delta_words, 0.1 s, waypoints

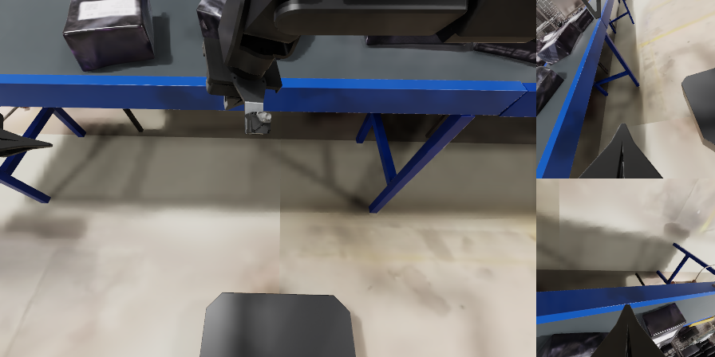R -70 278 307, -42 90 16, -89 -36 -28, 0. L -380 310 248, 90 40 19, -2 46 -89, 0. Base. Camera 469, -1 87 50, 100 1 0

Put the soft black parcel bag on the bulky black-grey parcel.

R down 1 near 1 tipaway 0 L right 1 tipright 1 B504502500
